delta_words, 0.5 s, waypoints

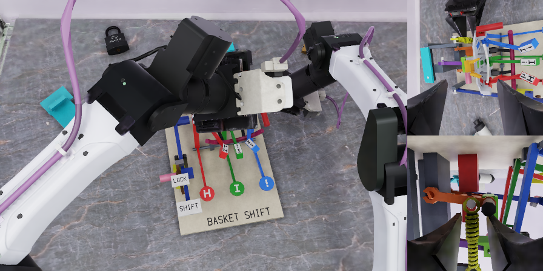R 97 772 449, -71 70 -6, 8 -1 -100, 30. L 35 574 339, 60 70 39, 8 44 -90, 60. Camera 868, -1 91 42, 100 1 0

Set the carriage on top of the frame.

R right 10 up 18 tipleft 1 open 1 L left 55 down 17 away 14 tipaway 2 ccw 3 tipright 4 close 27
